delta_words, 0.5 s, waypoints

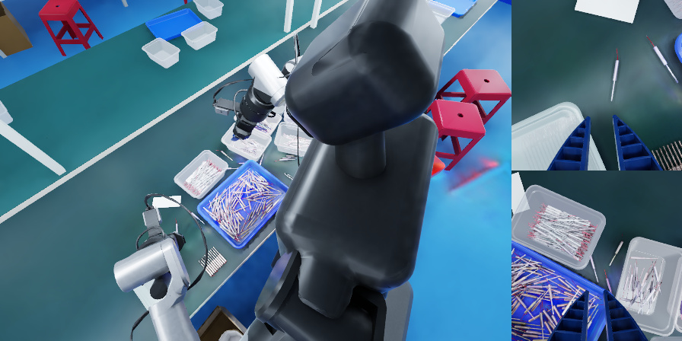R -72 689 536, -43 90 10, 23 0 97, 15. L -287 800 203, -23 88 41, 91 4 42, 22. Camera 917, 0 86 50, 100 0 0

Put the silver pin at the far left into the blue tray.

R right 25 down 10 near 30 tipnear 3 ccw 2 tipright 14 close 1 L left 7 down 65 away 67 tipnear 14 cw 13 tipright 7 close 1
